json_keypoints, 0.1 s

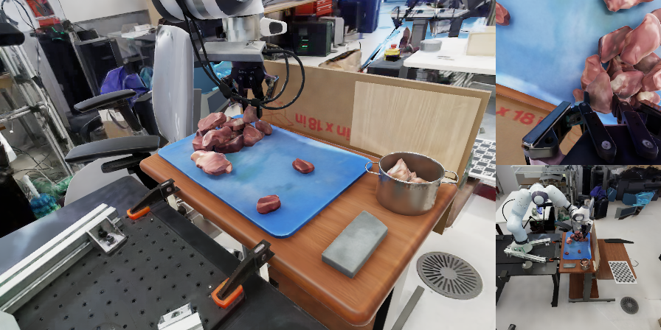R 611 165 76, -3 0 -100, -41 91 1, 32. Camera 169 -349 358, 52 66 -54, 73 -67 -11
{"arm": {"points": [613.9, 165.4, 195.6, 621.5, 141.8, 75.4, 600.1, 188.7, 75.8]}}

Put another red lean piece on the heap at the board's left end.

{"arm": {"points": [621.7, 168.6, 178.3, 625.9, 159.0, 58.4, 617.4, 177.6, 58.3]}}
